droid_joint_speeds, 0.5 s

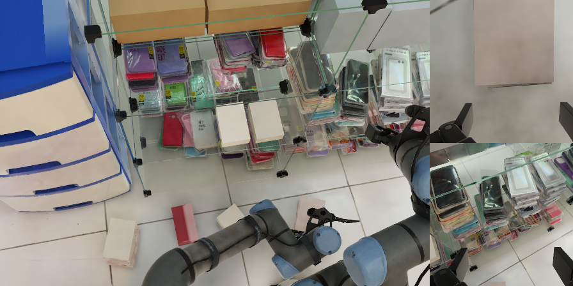R joints -75 -57 -77 -101 64 32, 316 -504 664, 60 -30 -75, -45 -90 0, 88. L joints -158 -129 -78 -54 98 -43, 193 -408 75, 18 -9 -98, -42 -91 0, 87. Camera -3 -5 1527, 38 -10 -92, -16 -99 4

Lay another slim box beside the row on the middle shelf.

[0.00, 0.00, 0.00, 0.00, 0.00, 0.00, 0.00, 0.00, -0.05, -0.05, 0.15, 0.04, 0.02, 0.00]
